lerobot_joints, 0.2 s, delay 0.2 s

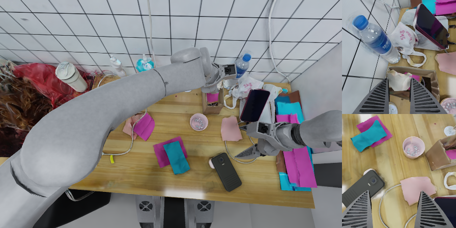R joints 70 -80 -163 -123 41 -37 40, 257 -276 122, 9 29 -95, 96 -29 0, 114. L joints -23 -6 114 -51 -65 35 -26, 511 -193 157, 32 -39 -86, -95 -11 -30, 50. Base. Camera 141 -9 788, 34 2 -94, 0 -100 -3
{"right_j1.pos": 69.6, "right_j2.pos": -80.4, "right_j3.pos": -163.4, "right_j4.pos": -122.9, "right_j5.pos": 41.1, "right_j6.pos": -36.6, "right_j7.pos": 39.5, "right_grip.pos": 95, "left_j1.pos": -22.6, "left_j2.pos": -5.8, "left_j3.pos": 114.1, "left_j4.pos": -50.9, "left_j5.pos": -64.6, "left_j6.pos": 34.6, "left_j7.pos": -26.5, "left_grip.pos": 42, "forward.pos": 0.0, "left.pos": 0.0, "turn_left.pos": 0.0}

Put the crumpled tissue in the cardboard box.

{"right_j1.pos": 69.6, "right_j2.pos": -80.4, "right_j3.pos": -163.4, "right_j4.pos": -122.9, "right_j5.pos": 41.1, "right_j6.pos": -36.6, "right_j7.pos": 39.5, "right_grip.pos": 96, "left_j1.pos": -17.3, "left_j2.pos": -10.5, "left_j3.pos": 116.3, "left_j4.pos": -43.3, "left_j5.pos": -62.1, "left_j6.pos": 33.2, "left_j7.pos": -25.8, "left_grip.pos": 38, "forward.pos": 0.0, "left.pos": 0.0, "turn_left.pos": 0.0}
